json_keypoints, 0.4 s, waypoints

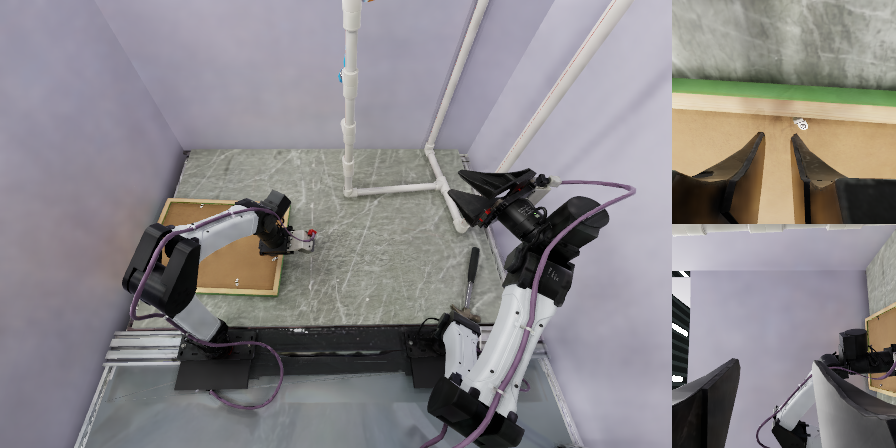R 230 -256 422, 86 50 -1, -1 0 -100, 52. L 270 174 43, 8 -19 -98, -100 4 -8, 19. Camera -123 6 855, 52 -3 -86, -2 -100 2
{"right": {"points": [126.6, -316.3, 423.0, 230.8, -256.0, 457.8, 229.9, -256.0, 385.4]}, "left": {"points": [261.3, 197.8, 160.6, 251.0, 175.2, 41.6, 289.7, 173.7, 44.9]}}

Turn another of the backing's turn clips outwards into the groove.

{"right": {"points": [126.5, -316.1, 422.9, 230.7, -255.8, 457.9, 229.8, -255.8, 385.4]}, "left": {"points": [260.2, 196.9, 161.1, 247.5, 171.0, 42.9, 286.4, 169.3, 45.6]}}
